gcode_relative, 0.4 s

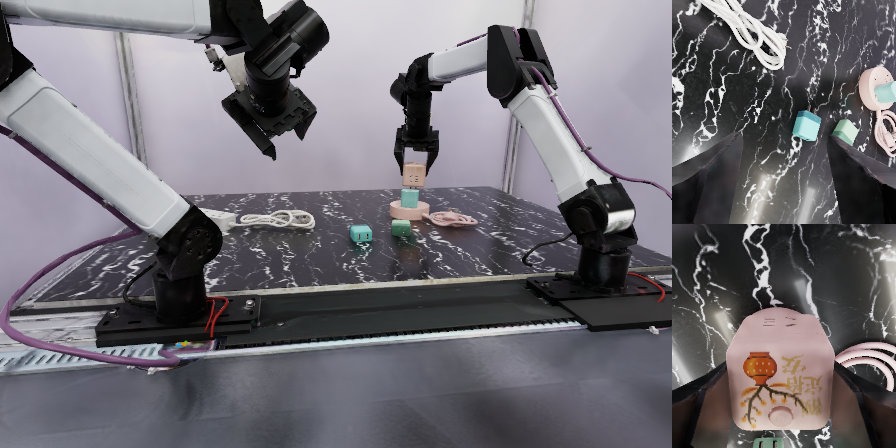R 498 -173 115, 45 -14 -88, -34 -94 -1, 57. L 205 164 220, 88 4 -47, 32 -78 54, 59. Camera -484 163 282, 95 -12 -30, -13 -99 0

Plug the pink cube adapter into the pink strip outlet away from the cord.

T1 G91 G1 X-1.3 Y2.6 Z-9.5 A-0.5 B-0.1 C0.2 S17.0
T2 G91 G1 X0.2 Y-0.3 Z0.7 A-0.2 B0.0 C0.1 S59.0
